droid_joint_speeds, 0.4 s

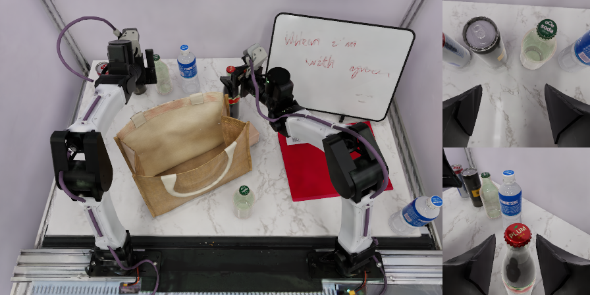R joints 26 114 76 38 -17 0, 506 9 223, 72 70 0, 70 -72 -2, 49. L joints -2 110 91 -14 -6 -3, 548 297 182, 83 7 -55, 7 -100 -1, 78. Camera -157 -1 970, 48 4 -87, 1 -100 -4

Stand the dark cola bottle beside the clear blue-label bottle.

[0.00, 0.00, 0.01, -0.01, 0.00, -0.01, 0.48, 0.00, 0.00, 0.00, 0.00, 0.00, 0.00, 0.07]
